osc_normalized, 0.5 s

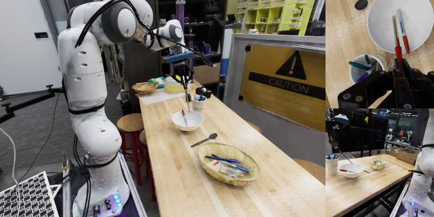R 510 206 217, 3 -32 -95, -80 57 -21, 7. Camera 3 -513 543, 39 80 -46, 88 -47 -6

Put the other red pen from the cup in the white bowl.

[-0.053, -0.010, -0.397, -0.417, -0.004, 0.084, 0.99]
